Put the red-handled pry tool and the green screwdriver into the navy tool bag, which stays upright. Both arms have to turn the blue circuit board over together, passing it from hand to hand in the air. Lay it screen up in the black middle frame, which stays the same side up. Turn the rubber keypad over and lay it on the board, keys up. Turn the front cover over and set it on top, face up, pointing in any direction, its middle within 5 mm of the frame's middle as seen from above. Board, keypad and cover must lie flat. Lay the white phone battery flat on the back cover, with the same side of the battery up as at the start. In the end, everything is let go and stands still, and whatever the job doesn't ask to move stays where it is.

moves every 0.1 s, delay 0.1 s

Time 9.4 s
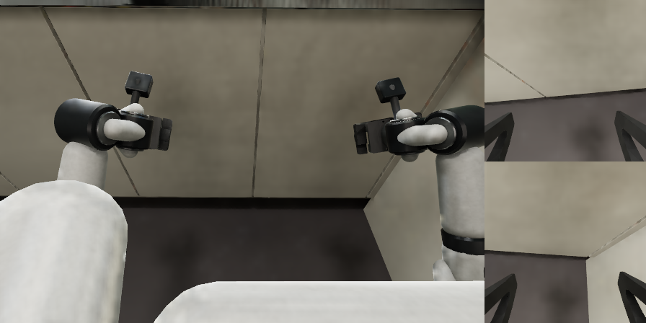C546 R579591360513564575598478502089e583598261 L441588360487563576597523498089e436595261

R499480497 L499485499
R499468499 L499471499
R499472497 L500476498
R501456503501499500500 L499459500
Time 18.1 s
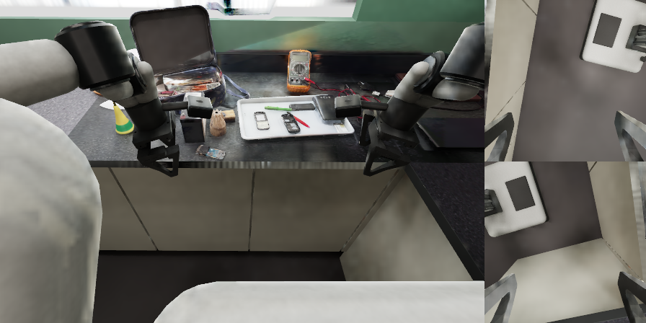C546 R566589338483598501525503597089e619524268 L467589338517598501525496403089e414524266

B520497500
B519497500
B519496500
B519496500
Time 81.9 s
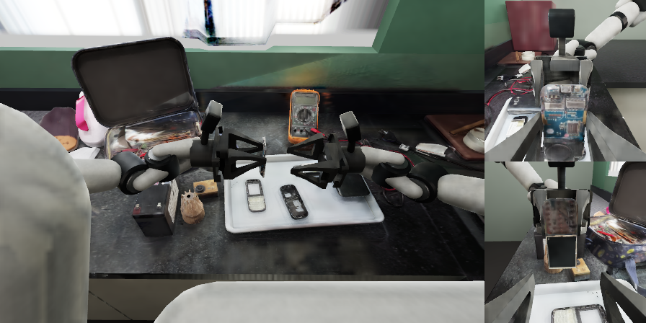C546 R523590343400501501501499600057e615553274 L512584341600501500500499400038e418539282

R489500499
R489500498
R489500498
R493500499
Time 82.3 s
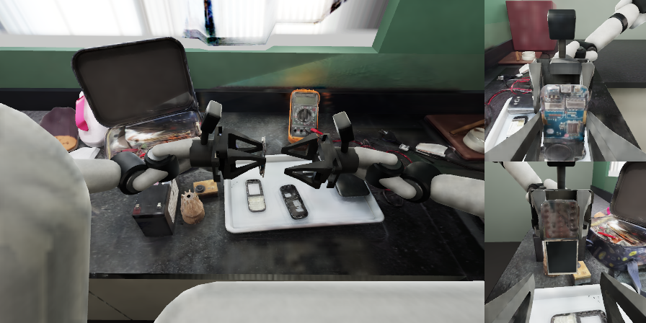C546 R520591342400501501501499600057e614554274 L511584341600501500500499400038e418539282

R495499499
R497500499
R497500499
R497500499
R497500499
R498500499
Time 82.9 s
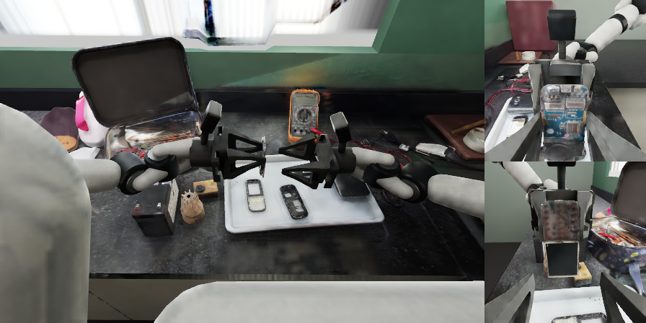C546 R519591342400501500500499600057e614554275 L511584341600501500500499400037e418539281

hold
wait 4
R492498499
R487497498
R485496496
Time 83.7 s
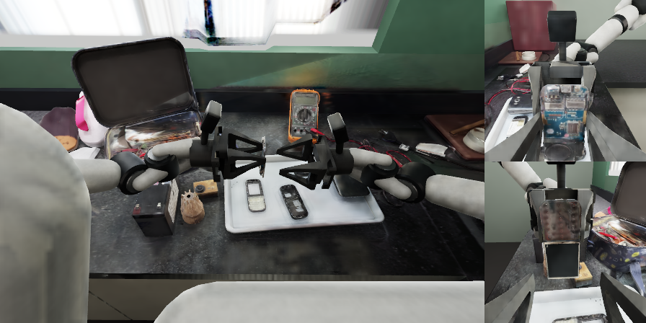C546 R516591342400501500500500600057e613555275 L511584341600501500500499400037e418539281

R489496500
R492497501
R492498500501499500500
R492498500
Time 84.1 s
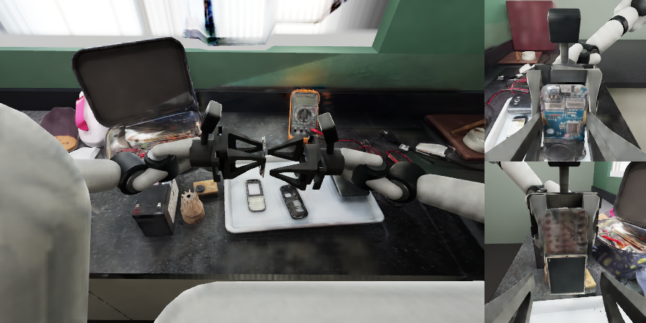C546 R513590341400501500500500600057e612556276 L511584341600501500500499400037e418539281

R495499501
R496499501
R495499501
R496499501
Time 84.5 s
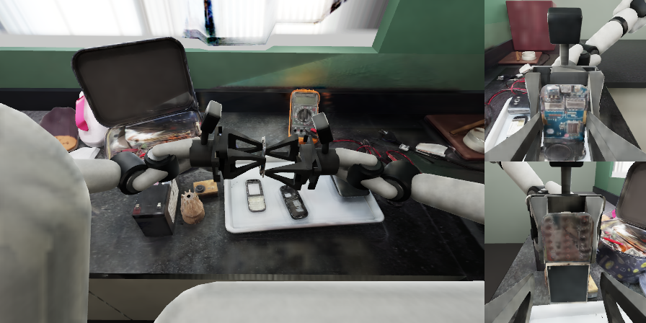C546 R510590341400501500500499600057e612557277 L511584341600501500500499400037e418539281

R499498501
R500499501500500500495
R501499501500500500495
R501499501500500500492
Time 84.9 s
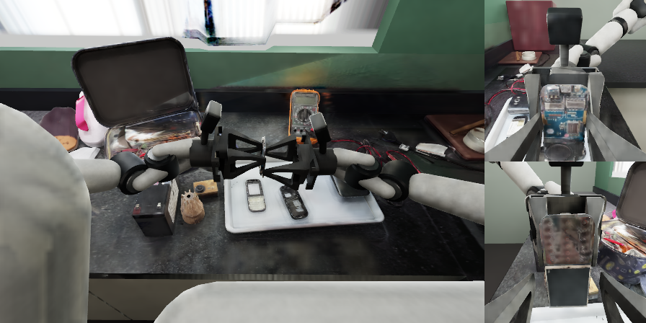C546 R510590341400501499499499600053e611558277 L511584341600501500500499400037e418539281

R501499501500500500492
R501499501501500500492
R501499501500501500492
R500499500500500500492
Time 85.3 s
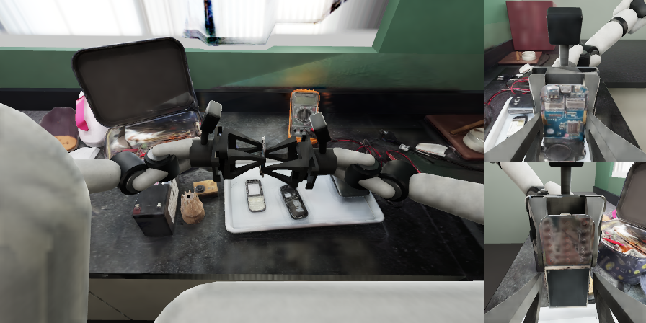C546 R510590341400501500500499600041e611558277 L511584341600501500500499400037e418539281

R501499500500500500492
R501499500500500500492
R501499501501500500495
R500499500500500500495
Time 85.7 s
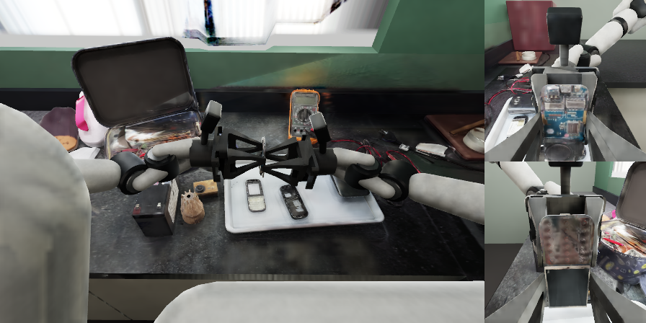C546 R510590341400501500500499600037e611558277 L511584341600501500500499400037e418539281

R500500500500500500506
hold
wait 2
L500500500500500500523
L500500500500500500523
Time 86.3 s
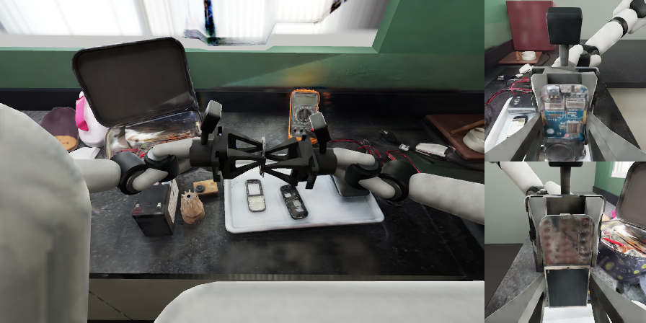C546 R510590341400501500500499600037e611558277 L511584341600501500500499400045e418539281

L500499500500500500514
hold
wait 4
R515499500 L485500500501501500500
R529499500501499500500 L470500500
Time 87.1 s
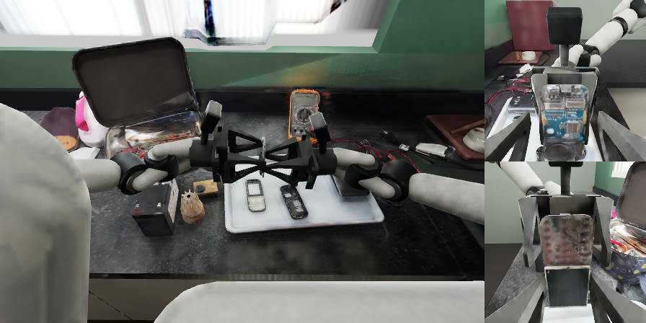C546 R510589341400500498498499600037e612557277 L510584341600500499498499400059e417538281

R531501502 L469501503501500502500
R522506504504497495500 L479503502505503506500
R513507502508492492500 L487502501509507509500
R510507505512490490500 L489502502512509512500
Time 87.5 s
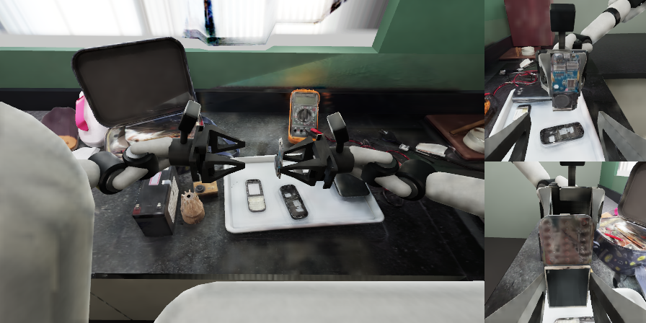C546 R520592341400507493492494600037e613555276 L500586341600507495495504400059e416536279

R506505505513489491500 L491501503513510513500
R504505504512488491500 L493502503513511514500
R504506504512488490500 L494502503513511513500
R504505505513488490500 L494502502513510513500
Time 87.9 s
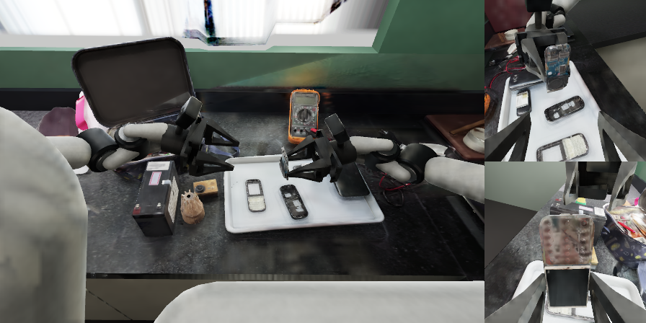C546 R522596342405523479474480594037e611555280 L496587342595527485479519404059e417533280

R504504506513488491500 L493503502512510513500
R504505506512488491500 L493502503512510513500
R504506505512488491500 L493501504513510513500
R504506505513488490500 L493502503513511513500
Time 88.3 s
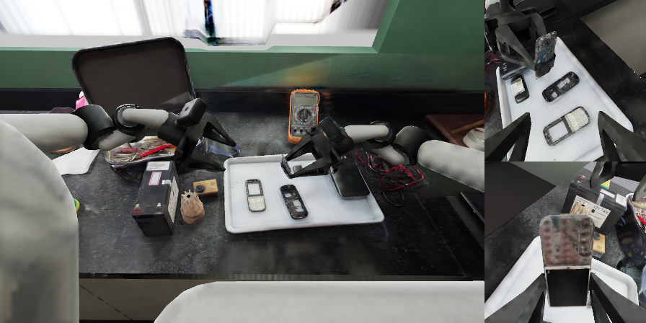C546 R524599343414540468455469583037e608556284 L493589343586547479462529412059e418529281

R504506505513488490500 L493502503513511514500
R504505505512488491500 L493502503513511514500
R505505506512489491500 L493501503512511513500e501495501
R505506506513489490500 L494501503512511513500e501495501
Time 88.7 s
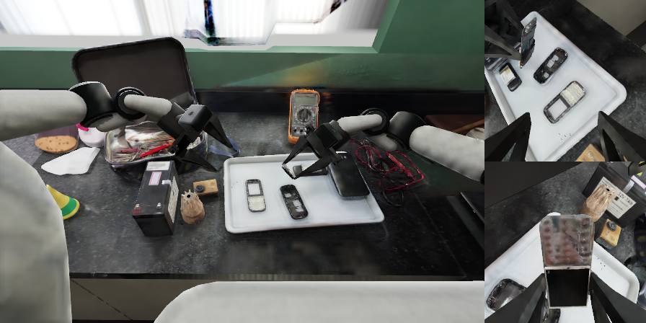C546 R526603345427558463437463568037e605556289 L489590345571567478444535425059e419526282

R505505506513488490500 L494503502512510513500
R504505506512488490500 L493506500511510514500
R504505506512488491500 L494503501512510513500
R505505505512488491500e492487511 L495502502512511513500
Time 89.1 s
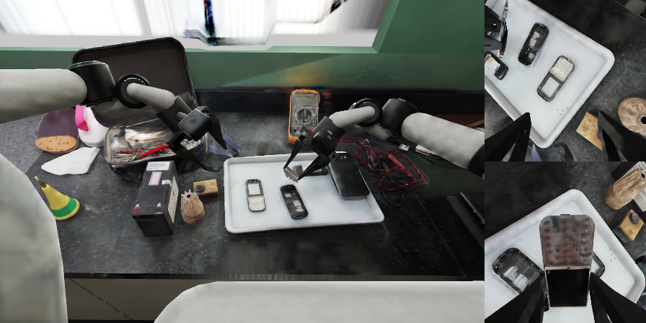C546 R528606346443573463421463549037e602555292 L485592346554582482428533439059e420523282

R505505506512488490500e492483511 L495503502512511513500
R505504507513488490500 L495503502512511513500
R503503507513488491500 L495502502512511512500
R504506505512488491500 L495502503512510512500
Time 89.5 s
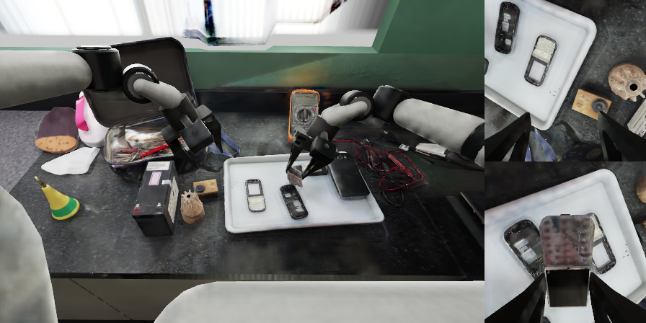C546 R531609348460587469409469529037e599551296 L481594347535593490415527456059e421520282

R504506504512488490500e494486507 L495502502512510513500
R502504504513488490500e494483507 L494502502512510513500
R502502507513488491500 L493501504513510513500
R503503506513488491500 L492502504513509513500
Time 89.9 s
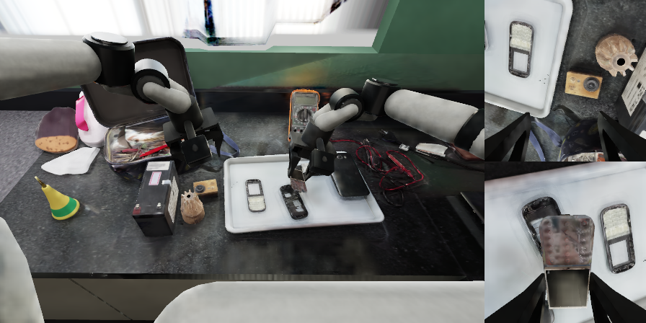C546 R534613351479596480402481509037e597548298 L479595348516599503405516473059e421517281

R501505503512487491500 L492502504512509512500
R500505502511487492500e497494503 L492502504512509512500
R501507502511488492500e497493502 L492502504512509513500
R499506501509490494500 L497500502508505507500
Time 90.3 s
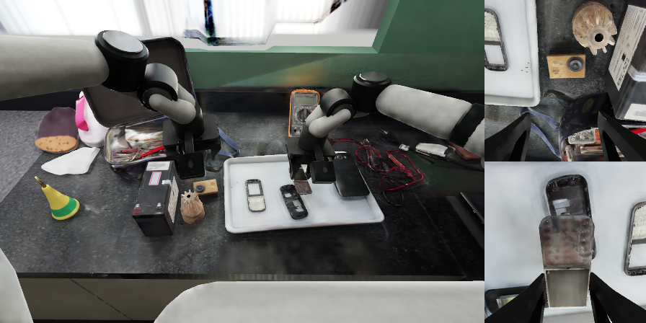C546 R536617352495600494401495489037e597548298 L475597349499598518401501488059e421516279

R497506498507493496500 L500498502503501502500
R496511494503496498500 L499498502
R494512491 L499499502
R496512492
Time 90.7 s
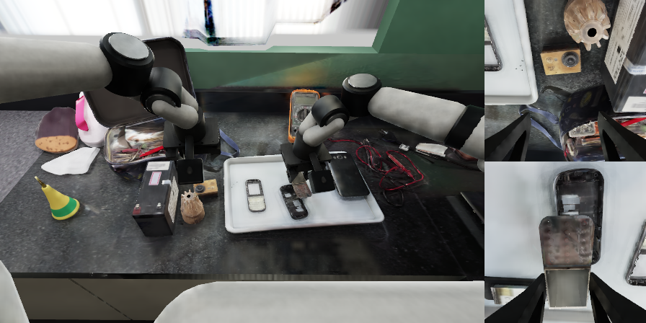C546 R535620351500600501402500482037e596548298 L475597349498598520401500490059e421515279

R497506495
R496504496
R497505497
R496506495
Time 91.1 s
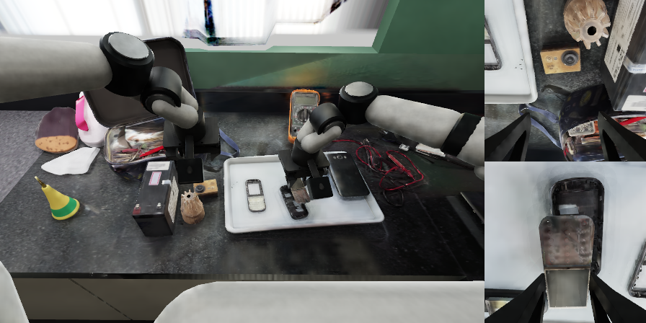C546 R534622350500600501402500482037e597550298 L475596349498598521401500489059e421515279

R496507494
R496507494
R497504496
R498502497
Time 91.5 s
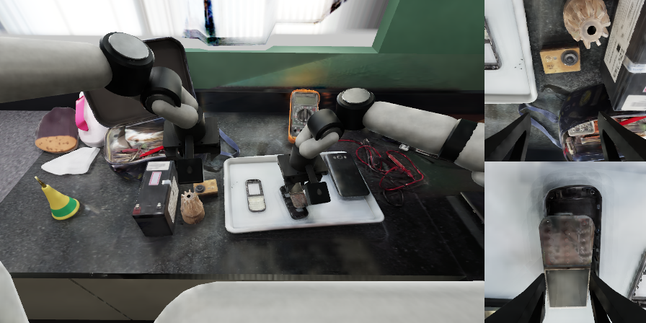C546 R533624348500600500402500482037e597551297 L475597349498598521401500489059e421515279

hold
R498500499
R498499499
hold
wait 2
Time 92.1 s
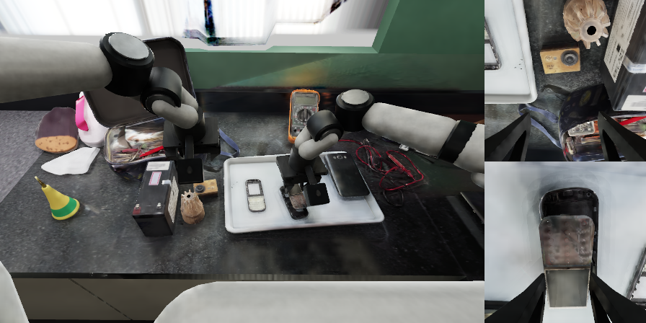C546 R533624348499600501402499482037e597552297 L475597349498598521401500489059e421515279

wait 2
R499501497500498500500
R499502494500496500500
R499503493500495499500
R501503493500495499500
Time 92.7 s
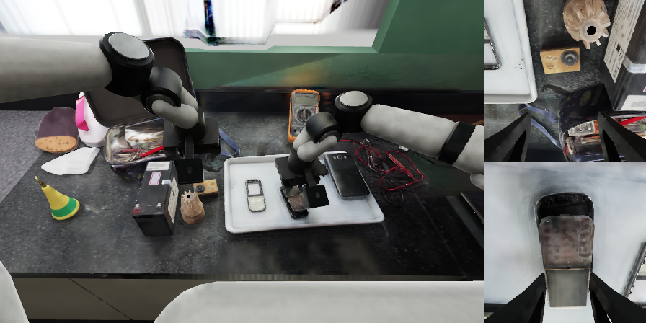C546 R532625347499600500402499479037e597552297 L475597349498598521401500489059e421515279

R501503496500497499500
R501504497
R502504499
R501502499
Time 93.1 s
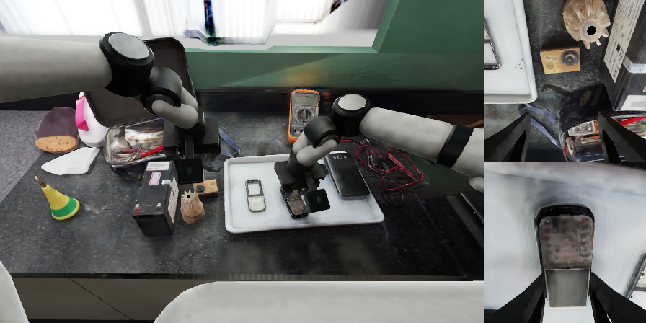C546 R532627345499600500403500477037e597553297 L475597349498598521401500489059e421515279

hold
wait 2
R502500501500499500500
R503500501
R502499501
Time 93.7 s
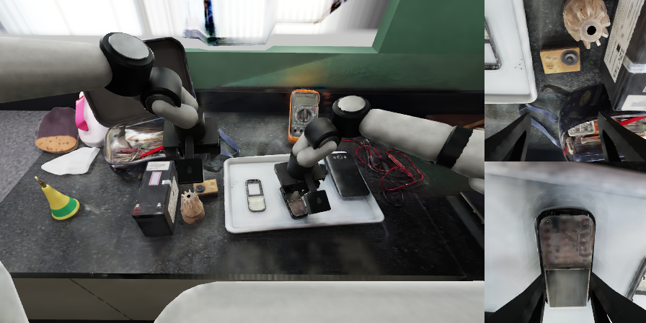C546 R532627345499600500403499476037e597553297 L475597349498598521401500489059e421515279

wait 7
R502499501
R502499502
R502499502
hold
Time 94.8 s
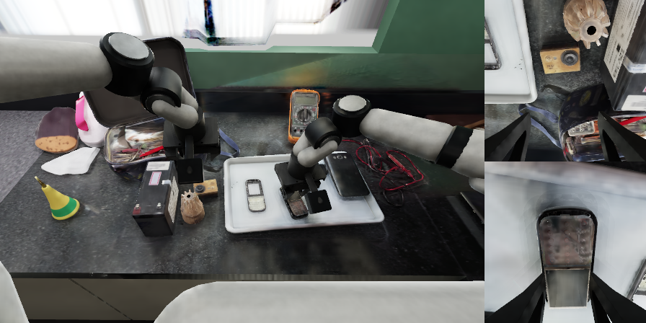C546 R533627345499600500403499476037e597553297 L475597349498598521401500489059e421515279

hold
hold
R500500500500500500514
R500500500500500500510
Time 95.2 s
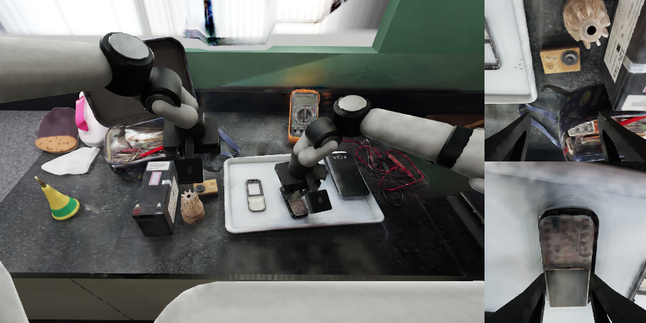C546 R533627345499600500403499476041e597553297 L475597349498598521401500489059e421515279

R500499500500500500505
hold
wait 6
R501487500
R501473500500501500500
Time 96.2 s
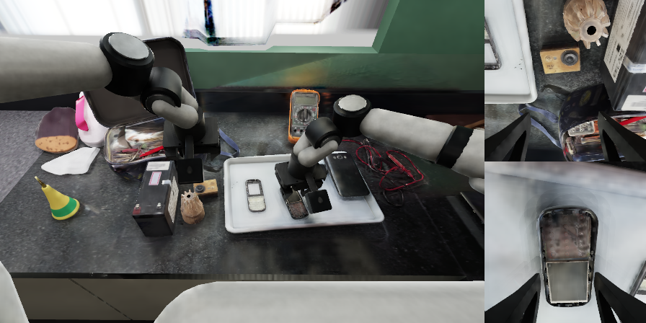C546 R532626345498600499403498476047e598551296 L475597349498598521401500489059e421515279

R507473499501508499516
R509480498501514500516
R514490493499518500510
R516493492498519499500
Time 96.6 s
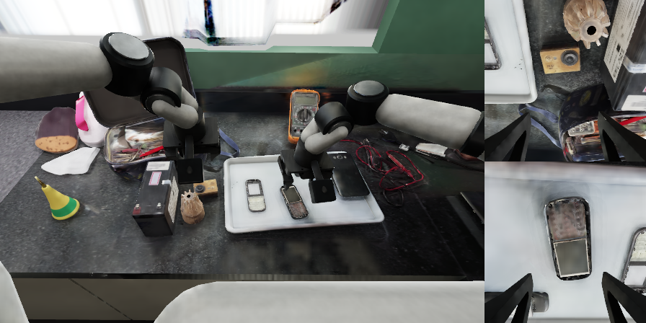C546 R536617345498600500400498493061e602545293 L475597349498598521401500489059e421515279

R515492492498519500500
R515492492499519500500
R514492493499517500500 L514506498
R511493493499515500500 L527513497
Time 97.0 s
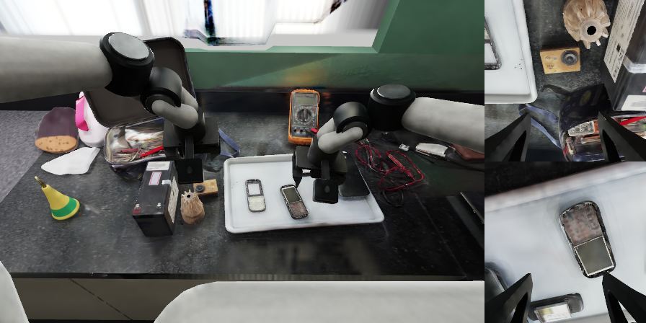C546 R542615343498600499402498519061e607541287 L476597350498598522401500488059e421516280

R508494495499513500500 L532515495
R507494494499513501500 L532517493
R507493494499514501500 L531517495
R507493495499512500500 L531516494
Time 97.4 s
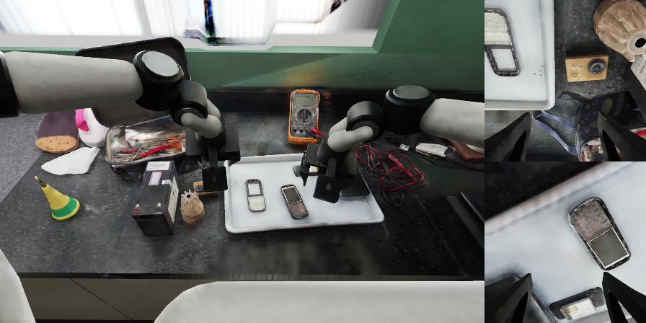C546 R546612341497600498408498538061e610537283 L488603349498598522401500488059e424520286

R508493495499512500500 L532516494
R508493494499514501500 L532516495
R508494494499513501500 L530516495
R509493495500514501500 L529519495
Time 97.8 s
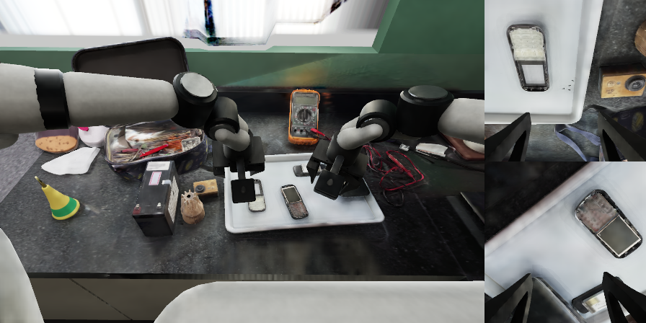C546 R550610340496600498416498554061e613533279 L501609347499598522401501489059e429526293

R510492494499517501500 L528522498
R507493495499512500500 L519517497
R508493495499512500500 L509519499
R508492493499516501500 L500524505
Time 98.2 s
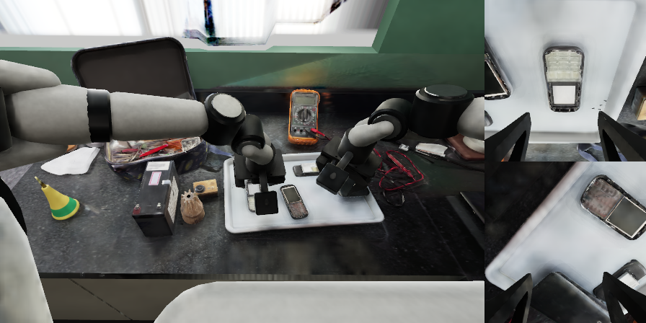C546 R553608338495600498428498569061e614528274 L509616346499598522400501490059e434532298

R512491493499520501500 L498519504
R513491493499520500500 L502508498
R512491493499519500500 L502500500
R511490493499519501500e499481488 L502499500
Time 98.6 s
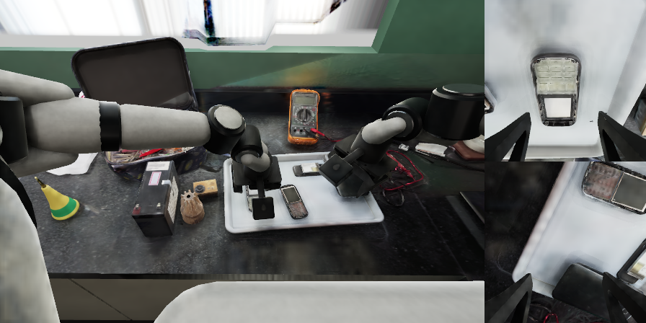C546 R559605336494600498450498587061e615523269 L507622347497598520401499489059e434535299

R512490493499519501500e498481488 L502499500
R514488496500520500500 L502498501
R514489498501519500500
R508492494499514501500
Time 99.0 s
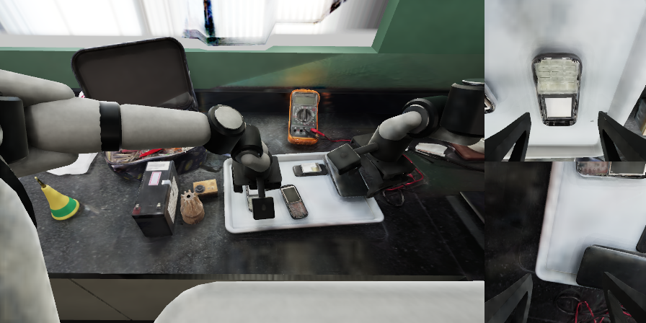C546 R564601335493600500476498597061e615518265 L507622347497598521401499489059e435535299

R506494494499511501500
R503496497500507500500
R502496497500506500500
R502496496499507500500e496490497
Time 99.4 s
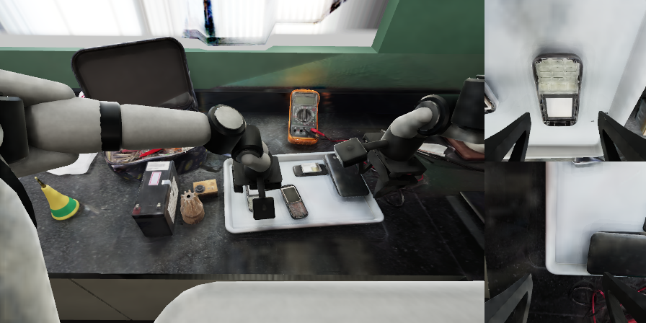C546 R566600333492600500487499599061e615516263 L507622347497598521401499489059e435535299

R504495496499509500500e495488496
R507492502501510500500
R504492503502507500500
R501498499500503500500
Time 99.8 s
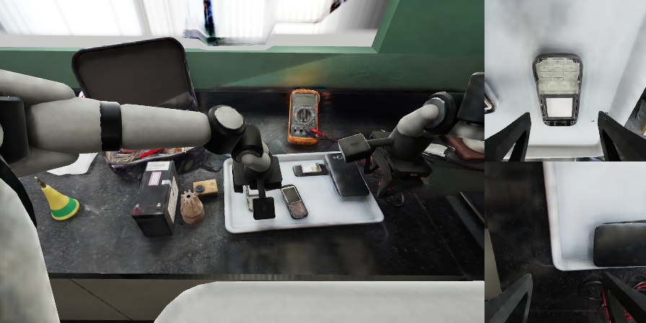C546 R568598332491600501498499600061e614513262 L507622347497598521401499489059e435535299

hold
hold
hold
hold
L502506502
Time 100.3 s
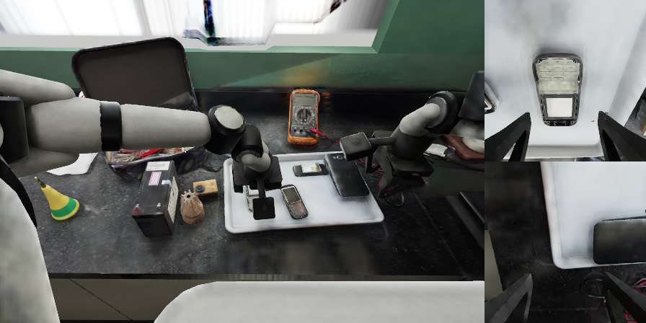C546 R569598332492600501499499600061e614513261 L507622347497598521401499489059e435536300

L503512503
L503514504
L500509502
L499507501
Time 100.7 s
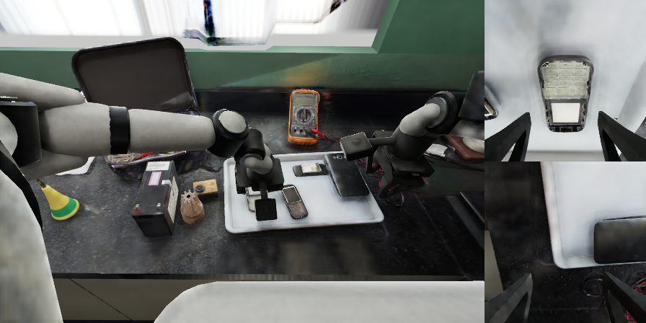C546 R569598332492600500500500600061e614513261 L509625348498598521401500490059e436538301

L499507501
L498509502
L499509502
L498507501
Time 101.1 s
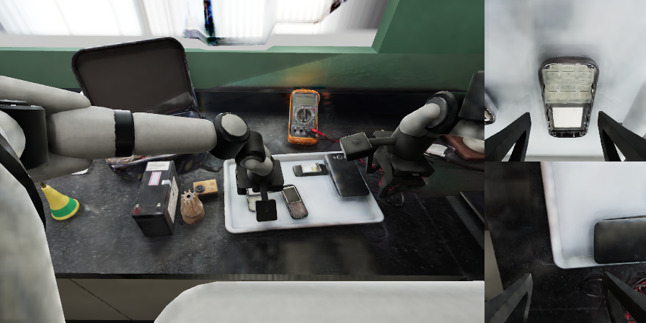C546 R569598332492600500500500600061e614513261 L509627349498598521401500489059e437539301

L499506500
L498507500
L498506500
L498504499
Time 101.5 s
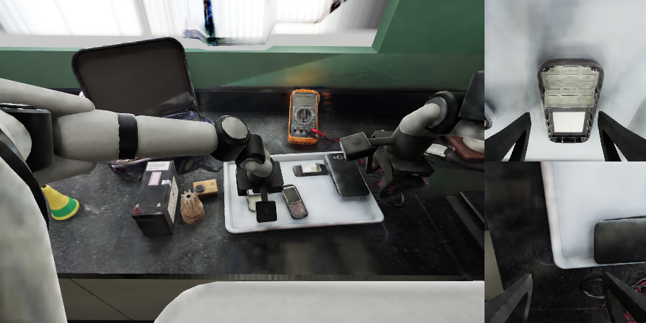C546 R569598332492600500500500600061e614513261 L509629350498598521401501489059e437540302

L498502499500500501495
L498502499500500501495
L498502499500500500492
L498502499500500501492
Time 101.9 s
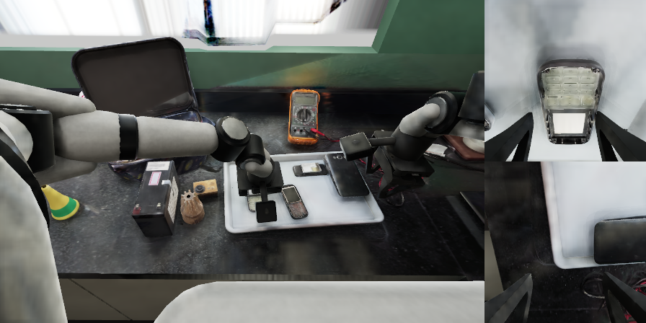C546 R569598332492600500500500600061e614513261 L510629350498598522401501490052e438540302

L498502499499500501492
L498501500499500500492
L499500500500500500492
L498500499500500500492
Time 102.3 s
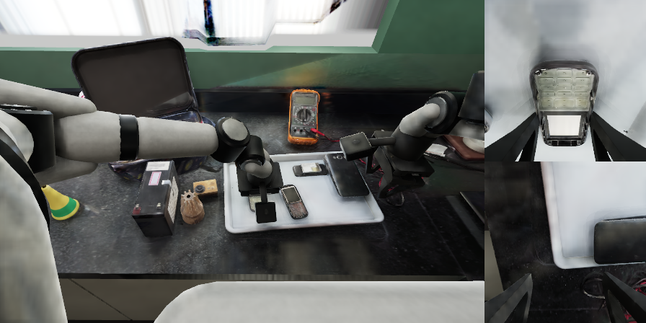C546 R569598332492600500500500600061e614513261 L509629350498598521401501489044e438540302

L499500499500500500495
L500500499500500500495
L500500499500500500506
hold
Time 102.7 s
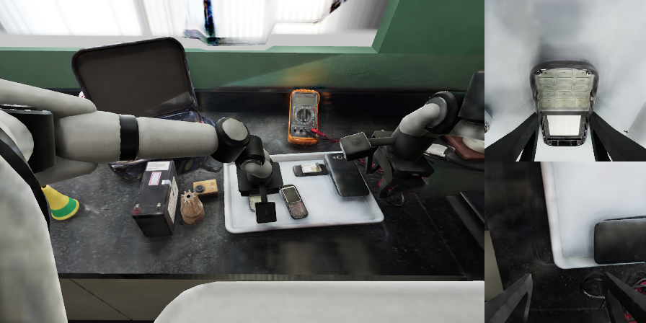C546 R569598332492600500500500600061e614513261 L509629350498598521401501489044e438540302

hold
hold
R496499500495504505500 L499489499
R490499500489507511500 L499478499499500499500
R491499503487509513500 L501471497499502493500
